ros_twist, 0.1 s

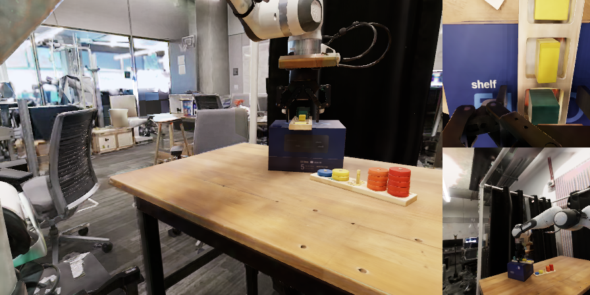R 737 143 128, 0 0 -100, -53 85 0, 74. Camera 59 -307 224, 63 75 -21, 76 -65 -3

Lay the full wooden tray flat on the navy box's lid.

twist: {linear: {x: -0.004, y: 0.001, z: 0.001}, angular: {x: 0.00, y: 0.00, z: 0.00}}
gripper: {position: 0.074}
